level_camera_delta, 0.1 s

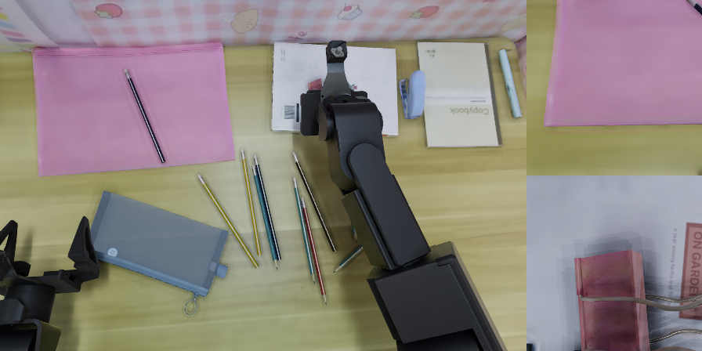R 139 591 237, -3 86 51, 100 -1 7, 28. L -284 545 18, -6 37 93, 100 1 6, 99. Camera 624, 6 98 18, 100 -6 0

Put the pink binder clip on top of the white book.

R500500500500500500515
